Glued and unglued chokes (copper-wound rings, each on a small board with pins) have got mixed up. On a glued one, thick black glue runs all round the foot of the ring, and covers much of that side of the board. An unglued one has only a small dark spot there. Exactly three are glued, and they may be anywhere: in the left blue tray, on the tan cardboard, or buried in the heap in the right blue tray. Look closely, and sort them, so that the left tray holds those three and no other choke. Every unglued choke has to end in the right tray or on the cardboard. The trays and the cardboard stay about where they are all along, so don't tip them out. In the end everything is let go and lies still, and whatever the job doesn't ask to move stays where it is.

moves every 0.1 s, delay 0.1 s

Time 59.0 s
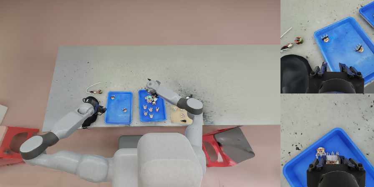C566 R541820387514597521584500446037e591715316 L428804347520589540589501454039e373692254

R504471505e510497497
R501483503
R501493503
R501496503
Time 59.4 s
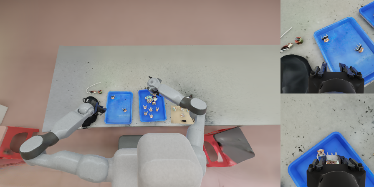C566 R541813388513597521584500445037e595714315 L428804347520589540589501454039e373692254

R501496503
R501496503
R501496503
R501497502
hold
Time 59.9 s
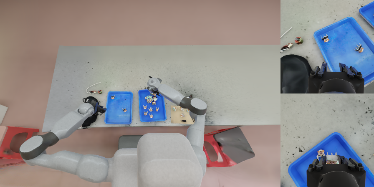C566 R542812388513597521584500445037e595713315 L428804347520589540589501454039e373692254

hold
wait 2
R501498491
R502495483
R504494473
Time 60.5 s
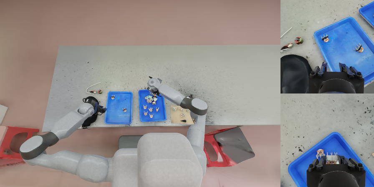C566 R542811387514597521584500445037e596713315 L428804347520589540589501454039e373692254

R505493466
R507496455
R508500447
R510504439
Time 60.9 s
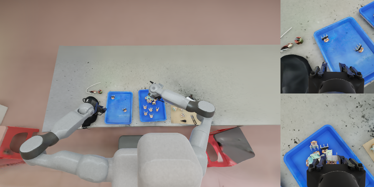C566 R543808372513597522584501445037e606712310 L428804347520589540589501454039e373692254

R510504436e529490484
R510510440e523490487
R510514449
R507525465
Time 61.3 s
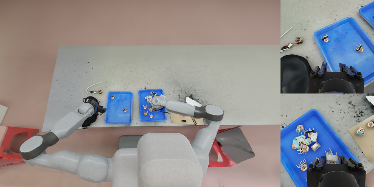C566 R547810349513597522584501445037e616710304 L428804347520589540589501454039e373692254

R504536476
R503537487e494508502
R502534493e492506504
R501525498
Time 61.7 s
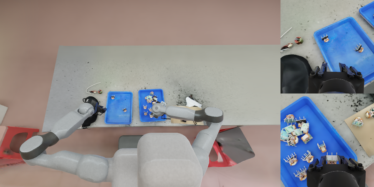C566 R548821342513597522584501445037e617713302 L428804347520589540589501454039e373692254

R500520498
R500514497
R500509497
R500505498500500500514
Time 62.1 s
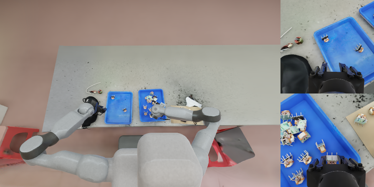C566 R548827342513597522584501445037e616716303 L428804347520589540589501454039e373692254

R500504498500500500514
R500503497500500500512
R500503497
R500503497
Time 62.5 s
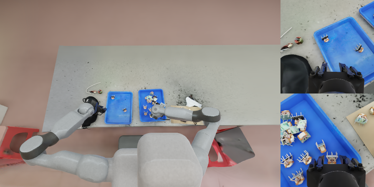C566 R548828342513597522584501445049e615716303 L428804347520589540589501454039e373692254

R500502498
hold
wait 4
R498490498
R497480496
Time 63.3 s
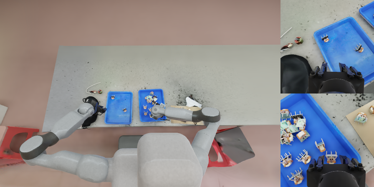C566 R548829341513597522584501445049e615716303 L428804347520589540589501454039e373692254

R495467501
R494460507500499501500
R493467532498497503500
R495478554497496504500
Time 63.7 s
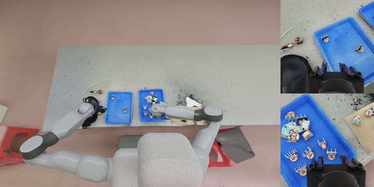C566 R546819339513597520584500446049e617712303 L428804347520589540589501454039e373692254

R498486568498497504500
R497491567496496505500
R497494560496497504500
R497494556498498503500
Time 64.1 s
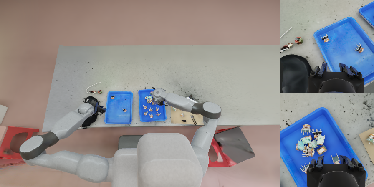C566 R544814363505599513589502454049e611709308 L428804347520589540589501454039e373692254

R495495545498497503500e477510510
R497495540498498502500e478513508
R497498528
R497499522499500501500
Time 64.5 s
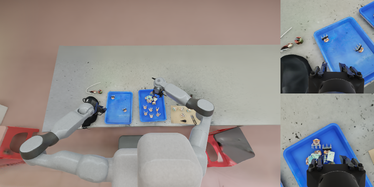C566 R544812381501600510591503458049e603711312 L428804347520589540589501454039e373692254

R497498512
R498497506e497505500
R498497502e500505498
hold
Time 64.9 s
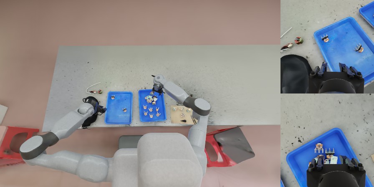C566 R543812385501600509591503458049e599712314 L428804347520589540589501454039e373692254

hold
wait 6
R500512502
R500525503500500501500
R499534500
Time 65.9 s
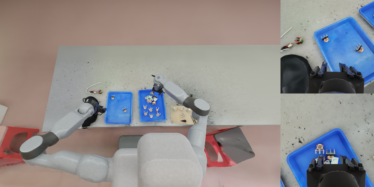C566 R543814386500600510591504458049e598714314 L428804347520589540589501454039e373692254

R501536499
R499530499e488521496
R499524499e490520495
R496514498
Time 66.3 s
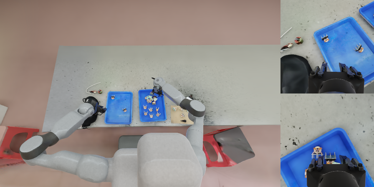C566 R544826387500600510591504458049e594720313 L428804347520589540589501454039e373692254

R497506498
R498501500500500501460
R498501500500500500460
R499501499500500500462
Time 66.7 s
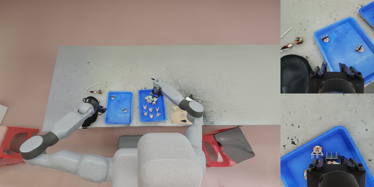C566 R543828387500600509591504458038e593722312 L428804347520589540589501454039e373692254

R499501499500500500465
R499501499500500500465
R500501500500500500465
R503495505
R506488511
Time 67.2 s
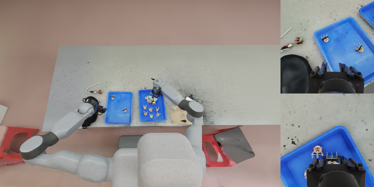C566 R543828387500600509591504458036e593722312 L428804347520589540589501454039e373692254

R507473513
R504462513
R502460510
R502462506
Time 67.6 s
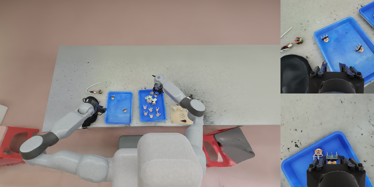C566 R545819390500600508591503458036e594718314 L428804347520589540589501454039e373692254

R501476504e507495499
R500489504e503501499
hold
hold
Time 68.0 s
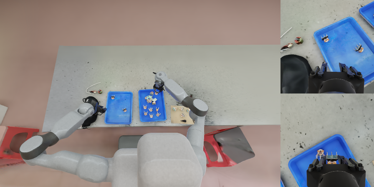C566 R545811391500600509591504458036e596716314 L428804347520589540589501454039e373692254

hold
hold
R492494498502498500490
R483490496504496500490
R470488493507492501490
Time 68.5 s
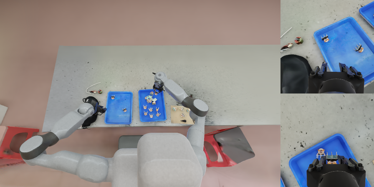C566 R544811391500600510591504459036e596716314 L428804347520589540589501454039e373692254

R463488491509490501490
R452493486511486502490
R444498483513483503490
R441501479514481503490
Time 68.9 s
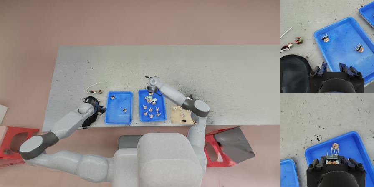C566 R527805387495597526596512476036e598716313 L428804347520589540589501454039e373692254

R441502479514480504490e500501500
R442503479513479505490e499500500
R444502481514479505490
R442501480513480507490
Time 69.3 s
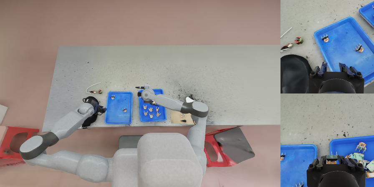C566 R503805381478588542598520508036e598718312 L428804347520589540589501454039e373692254

R440504476512479507490
R442507479511481507490
R443511479509482506490
R458525484506487504490
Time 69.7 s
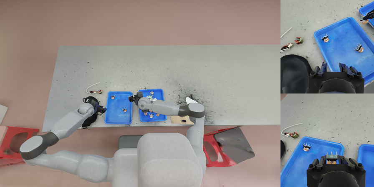C566 R479806374456576548588526539036e595722311 L428804347520589540589501454039e373692254

R473536489503492503490
R489541493501497501490
R497537496
R499529497
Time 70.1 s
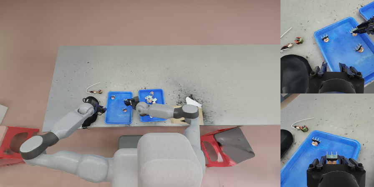C566 R470816371449572547583527549036e589727311 L428804347520589540589501454039e373692254

R500523498
R499514498
R499508498
R499503499500500500514
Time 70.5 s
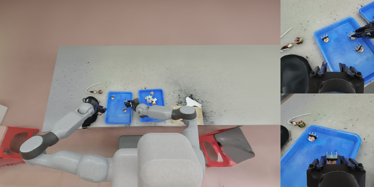C566 R470825371449572547583527549036e586731310 L428804347520589540589501454039e373692254

R500503499500500500514
R500503498500500500512
R500502499
R500502499
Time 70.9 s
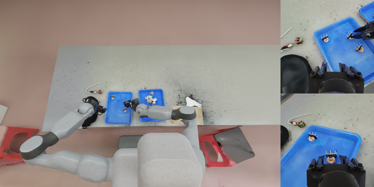C566 R470826371449572548583527549048e586731309 L428804347520589540589501454039e373692254

hold
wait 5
R504493495
R509486490
R516476486
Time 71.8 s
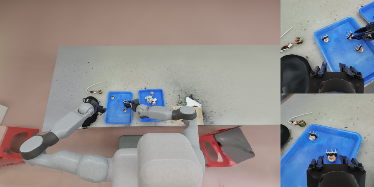C566 R470826369449572547583527549049e587731309 L428804347520589540589501454039e373692254

R521469485
R519463483500500500509
R516460481500500500509
R509462483500500500511
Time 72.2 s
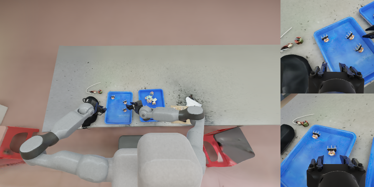C566 R477814361449572547583527549053e598726308 L428804347520589540589501454039e373692254

R504467485500500500507
R501473490
R500478492
R501487497
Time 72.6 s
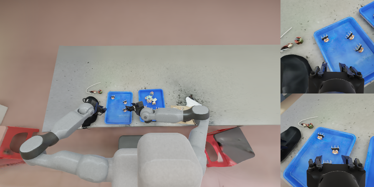C566 R479803354449573546583527549062e603722308 L428804347520589540589501454039e373692254

R501493500
R502497502
R501498502
R501498502
R501498502
R501498502
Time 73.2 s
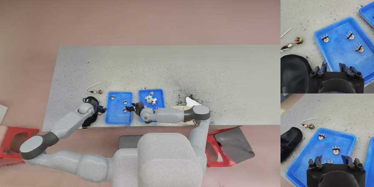C566 R479801353449572546583527549062e603721308 L428804347520589540589501454039e373692254

R500498501
hold
hold
hold
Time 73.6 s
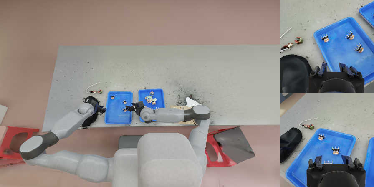C566 R479800354449572547583527549062e604721308 L428804347520589540589501454039e373692254

hold
hold
hold
hold
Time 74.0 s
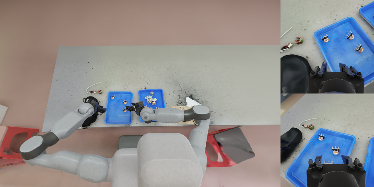C566 R479800354449572547583527549062e604721308 L428804347520589540589501454039e373692254

hold
hold
hold
hold
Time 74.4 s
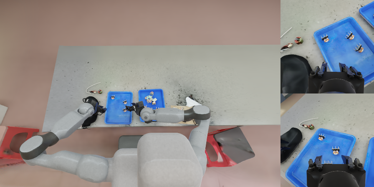C566 R479800354449572547583527549062e604721308 L428804347520589540589501454039e373692254

hold
hold
hold
hold
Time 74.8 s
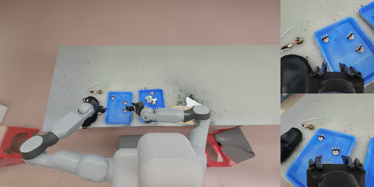C566 R479800354449572547583527549062e604721308 L428804347520589540589501454039e373692254

done
